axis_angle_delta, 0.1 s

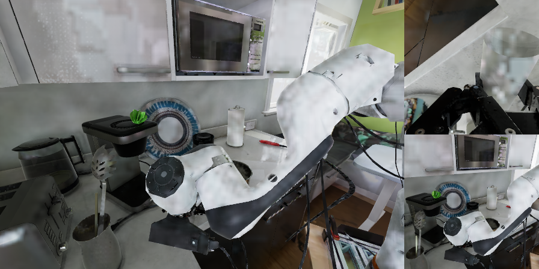R 582 95 72, 18 -52 -83, 97 26 5, 45. Camera 370 443 515, 40 -84 -36, -90 -43 0

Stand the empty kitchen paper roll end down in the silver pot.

position: 1.4 0.6 5.6; rotation: 0.58 0.78 -0.25 4.3; gripper: 0.5
